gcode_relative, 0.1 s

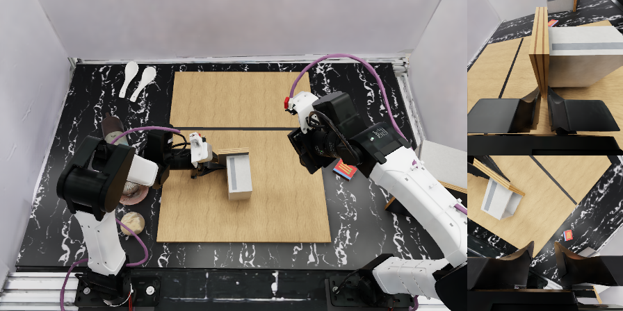R 269 -150 210, 54 30 -79, 62 -77 14, 45. L 332 62 50, 13 -97 -20, -97 -8 -21, 13. Camera -185 28 953, 51 0 -86, 0 -100 0

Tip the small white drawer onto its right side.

T1 G91 G1 X0.2 Y1.0 Z-0.1 A-0.3 B-0.1 C0.6 S44.7
T2 G91 G1 X-0.2 Y2.1 Z4.5 A0.2 B0.1 C-0.2 S52.1
